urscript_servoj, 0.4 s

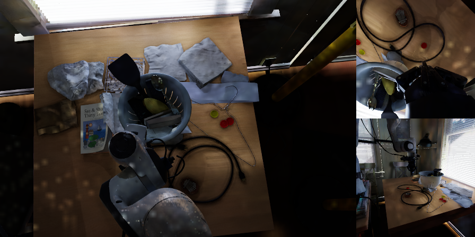R joints -6 17 22 -135 -15 151 -1, 489 146 151, 1 0 -100, -48 88 -1, 0. Camera 343 34 1265, 24 -4 -97, -16 -99 0
servoj([-0.1128, 0.2904, 0.3779, -2.3642, -0.2629, 2.6345, -0.0139])
rq_move(255)

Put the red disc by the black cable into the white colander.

servoj([-0.0703, 0.3777, 0.3125, -2.4202, -0.3664, 2.7759, 0.0670])
rq_move(110)
